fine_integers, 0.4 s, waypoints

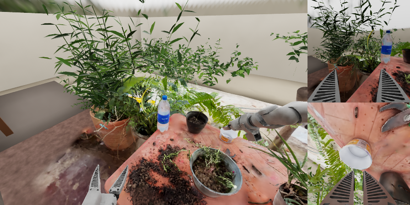R 653 -454 101, 63 1 -77, -32 92 -24, 24. L 358 209 136, 99 0 -14, 0 -100 0, 119. Base. Camera 50 24 685, 84 0 -54, 0 -100 0
65333,-45444,10127,-5086,24098,-1622,2379,35764,20859,13596,23740,-22,20558,11902,0,0,0

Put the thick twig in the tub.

62450,-48858,13191,-5361,26013,-1483,2390,35767,20863,13586,23755,6,20526,11902,-1,0,1
